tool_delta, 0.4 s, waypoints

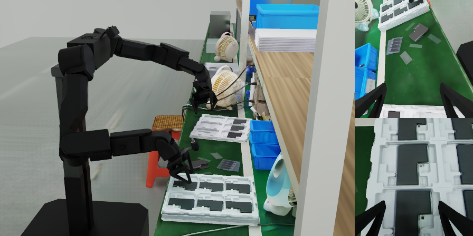R 45 737 1389, 59 80 -8, -13 0 -99, 77. L 125 641 1868, -1 59 -80, -91 34 26, 77. Camera 805, 0 34 94, 100 0 0

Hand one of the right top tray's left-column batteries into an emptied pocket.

R481502521500500500502 L500500500500500500501
